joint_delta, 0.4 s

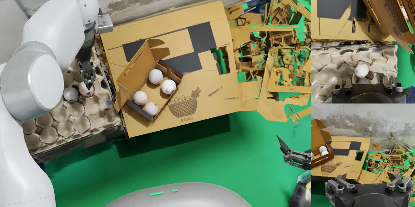R joints -111 78 72 136 15 -36 -41, 298 -336 381, 78 21 -60, 25 -97 -1, 97. L joints -38 -86 133 -51 -76 27 63, 530 184 264, -26 11 -96, -95 -23 23, 52. Camera 153 32 1382, 25 -3 -97, -12 -99 0

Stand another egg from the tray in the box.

L518502482535544486527500
